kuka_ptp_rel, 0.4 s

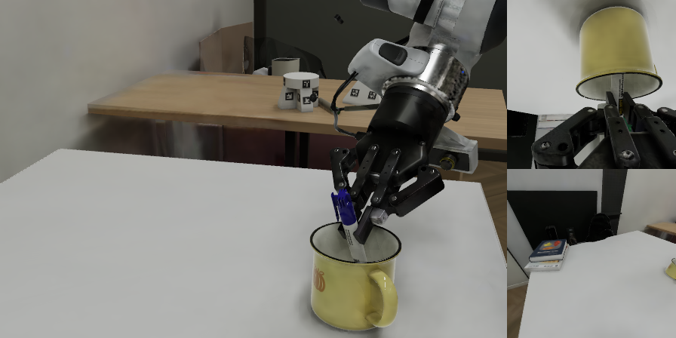R joints -63 20 24 -146 57 130 -155, 379 -105 102, 32 69 -65, -90 43 2, 15. Camera 350 469 381, 22 -91 -35, -97 -24 0

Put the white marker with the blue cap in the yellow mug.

PTP_REL {A1 -2.04, A2 0.19, A3 1.94, A4 -0.33, A5 -0.10, A6 0.80, A7 0.06}
GRIP(29.5)
